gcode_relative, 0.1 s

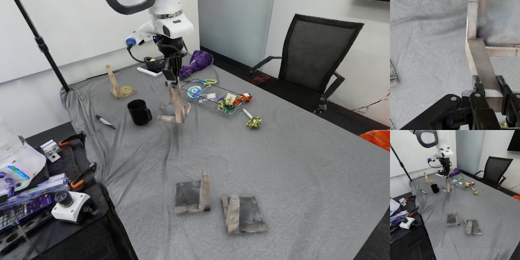R 547 -178 279, 2 4 -100, 76 65 4, 19. Camera 263 -713 611, 40 62 -68, 81 -59 -6

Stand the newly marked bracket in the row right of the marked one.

G91 G1 X14.6 Y12.2 Z-15.2 A0.1 B-0.1 C-4.9 S0.4
